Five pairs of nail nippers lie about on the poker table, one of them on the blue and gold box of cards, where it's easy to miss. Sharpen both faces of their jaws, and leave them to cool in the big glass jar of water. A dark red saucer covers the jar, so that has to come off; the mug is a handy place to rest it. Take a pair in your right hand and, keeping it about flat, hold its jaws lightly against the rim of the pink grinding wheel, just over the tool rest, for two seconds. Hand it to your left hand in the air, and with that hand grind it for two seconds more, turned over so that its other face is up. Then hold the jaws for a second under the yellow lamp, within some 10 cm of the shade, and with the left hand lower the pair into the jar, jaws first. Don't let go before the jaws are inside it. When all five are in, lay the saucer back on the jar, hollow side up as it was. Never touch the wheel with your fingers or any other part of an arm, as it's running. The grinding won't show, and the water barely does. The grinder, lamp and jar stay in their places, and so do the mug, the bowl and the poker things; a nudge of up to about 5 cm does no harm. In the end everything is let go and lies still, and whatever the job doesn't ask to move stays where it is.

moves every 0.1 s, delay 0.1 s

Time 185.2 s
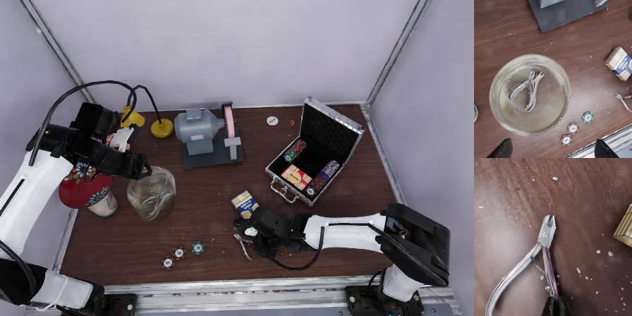C556 R509718318463591518544501590007 L428659348534589530593472476072

R480425586510524512494 L509452534516469458500
R480427588511526512494 L507462537515473463500
R481430588510526511494 L506476531510482473500
R483431587511526511494 L504485524507488481500
R481434587511521512494 L504486517506494488500
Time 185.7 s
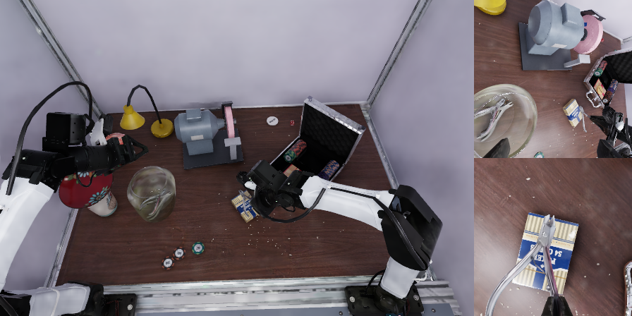C556 R510701346471591530568497573007 L428650356549567556581441501076

R479436586512516513494 L504486511506497491500
R479448574512510513494 L503485508506499493500
R478458562512506512494 L503485506505500494500
R479463541512503512494 L502486505505500495500
R476462529512501512494 L502487505504500496500
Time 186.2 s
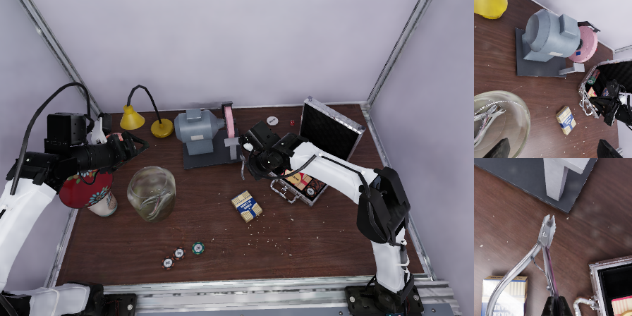C556 R509694371476590536580497560007 L429650358550564559577436503076

R476459521513500512494 L501488504504500496500
R475455521514500513494 L501491503503500497500
R474455522514500514494 L501493502
R474456522514500514494 L501496501
R476459521514500513494
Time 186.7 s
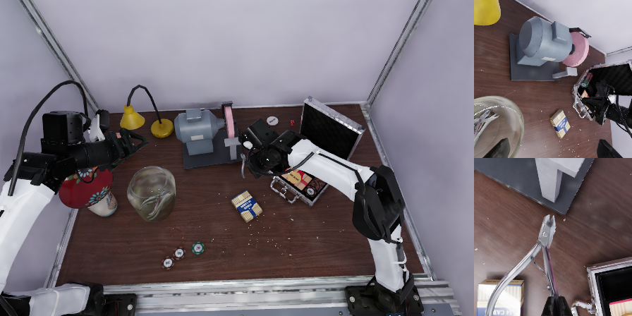C556 R509694372477590536580497560007 L429647359552560561575433501076

R479467517512500511494
R484475512509500509494
R488480508507500507494
R491484506505500505494
R495487504504501504494
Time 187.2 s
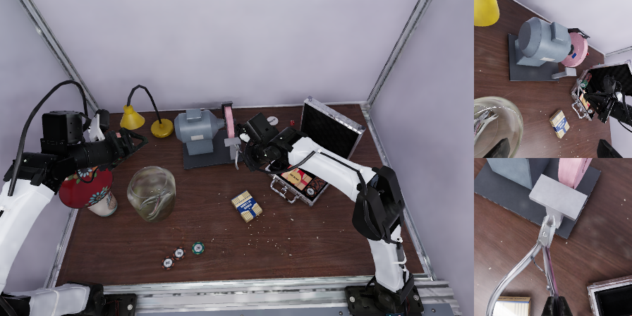C556 R504688376470585543580498560007 L429647359552559561574433501076

R498489502502501503494
R500493500
R502496499
R502500499
R502503499
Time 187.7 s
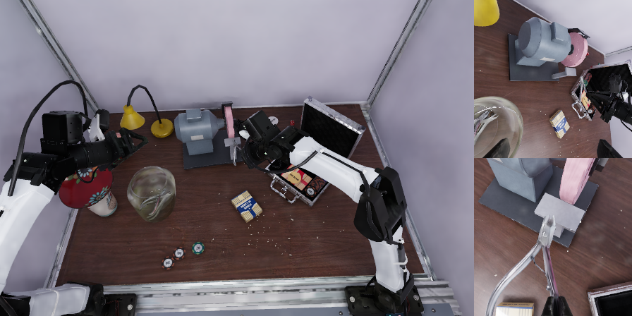C556 R503684377467582546580499560007 L429647359552559561574433501076

R502504499
R502504499
R502504499
R502504499
R502504499
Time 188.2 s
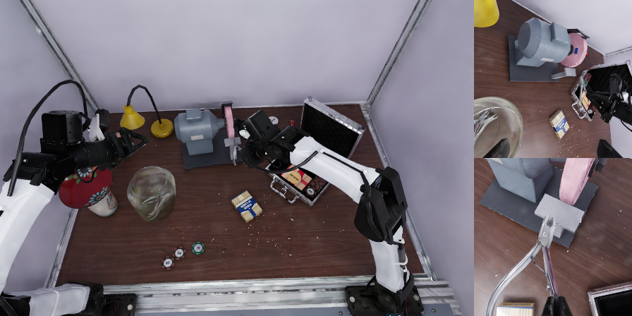C556 R503684377467582546580499559007 L429646359552559561574433501076

R502504499
R502504499
R501504499
R501504499
R502504499
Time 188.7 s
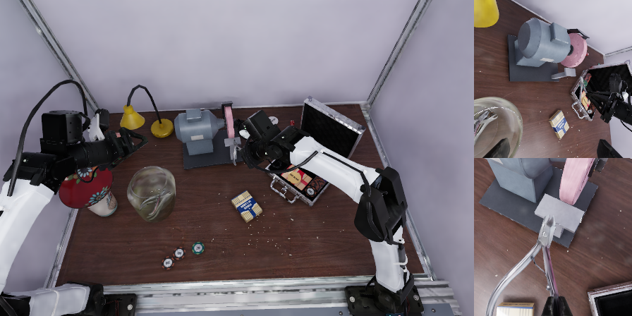C556 R503684377467582546580499559007 L429646359552559561574433501076

R501503499
R501503499
R502505501498500498494
R502507503497499497494
R499508511495500496494
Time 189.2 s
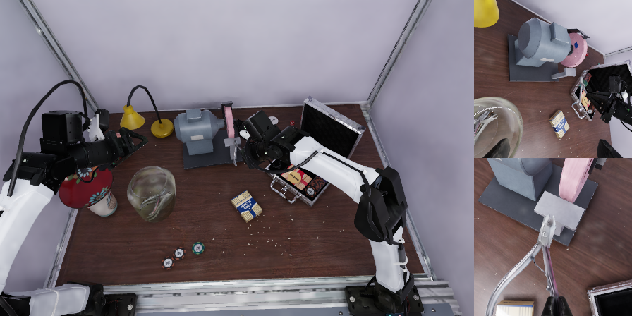C556 R504684377468583545580499559007 L429646359552559561574433501076

R496508520495500496494
R494513525495500496494
R498520521495500496494
R501520514495499496494
R500516510497498497494
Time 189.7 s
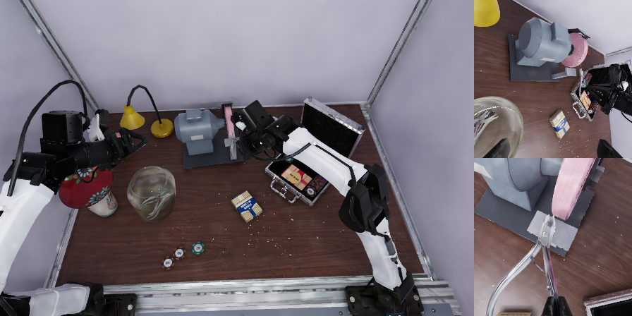C556 R501684384469585543582500558007 L429647359552559561574433501076

R499512509498498498494
R498511509499497498494
R498513510499497498494
R499515510499497498494
R499515509499498498494
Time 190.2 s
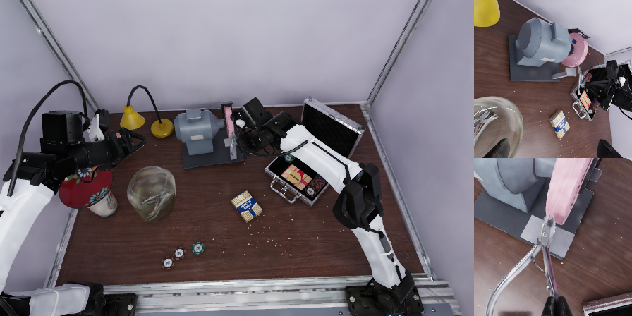C556 R501685386469585542582500558007 L429647359552559561575433501076

R499514509499498498494
R498511508500498498494
R498510507500498498494
R499510506
R500510507
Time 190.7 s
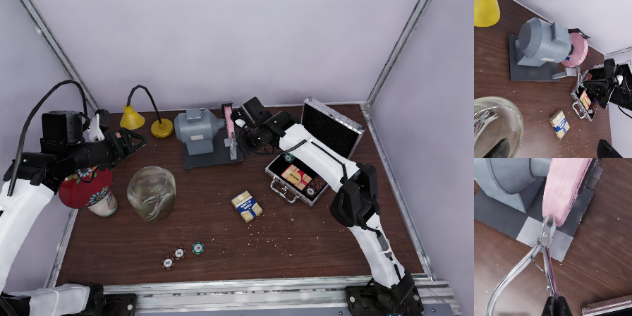C556 R501686387470586542582501558007 L429647359552560561575433501076

R501510507
R502511507
R502510506
R502509506
R502510506
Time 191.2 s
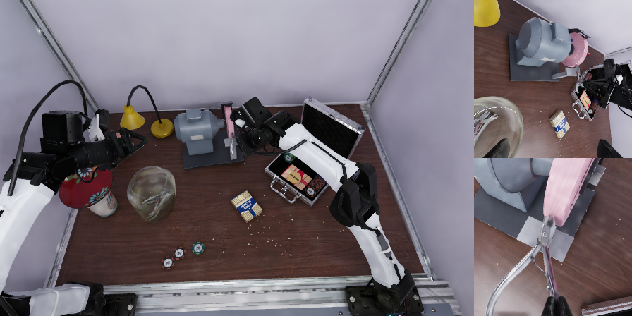C556 R501686387469586541581501559007 L429647359552560561575433501076

R502509506
R502510506
R502509505
R501509505
R501508504
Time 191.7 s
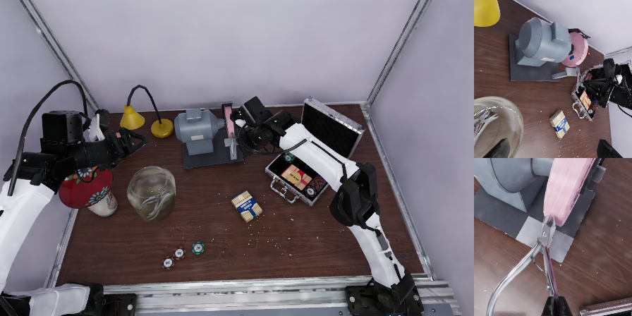C556 R501686388469586541580500560007 L429647359552560561575433501076

R501507504
R502504504
R502501504
R502498504
R502495504
